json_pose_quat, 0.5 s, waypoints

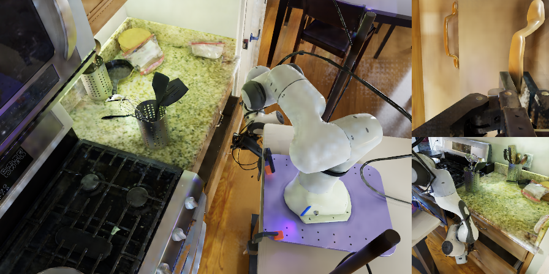R 459 253 -295, 1 58 -82, 17 80 57, 11. Camera -521 274 1079, 60 8 -80, 13 -99 0
{"arm": {"position": [0.459, 0.253, -0.295], "rotation": [0.022, -0.082, -0.950, -0.302], "gripper": 0.011}}

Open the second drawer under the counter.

{"arm": {"position": [0.434, 0.135, -0.294], "rotation": [0.026, -0.083, -0.969, -0.231], "gripper": 0.000}}
